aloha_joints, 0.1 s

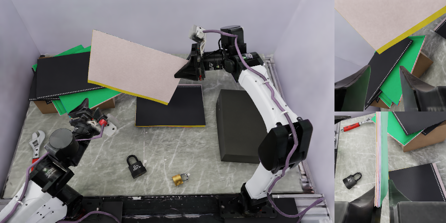R joints 15 98 95 -34 -64 -24, 360 -57 322, 11 96 -25, 98 -15 -15, 9. L joints -34 29 27 0 -16 49, 260 215 281, 95 -32 -2, -22 -61 -76, 44. Camera -186 5 971, 52 -3 -85, -2 -100 2
[-0.590, 0.507, 0.472, 0.009, -0.277, 0.860, 0.51, 0.262, 1.706, 1.665, -0.588, -1.121, -0.422, 0.10]

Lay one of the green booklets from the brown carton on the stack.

[-0.724, 0.377, 0.271, 0.206, -0.321, 1.111, 0.58, 0.247, 1.765, 1.778, -0.795, -1.122, -0.215, 0.00]
